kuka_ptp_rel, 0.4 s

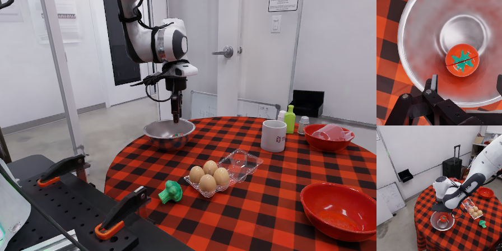R joints 3 50 13 -97 -19 144 84, 633 175 109, -2 -2 -100, 83 56 -3, 76. Camera -16 -399 416, 73 59 -36, 62 -78 -3

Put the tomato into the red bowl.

PTP_REL {A1 0.02, A2 0.02, A3 -0.02, A4 -0.03, A5 0.12, A6 0.25, A7 0.02}
GRIP(76.4)
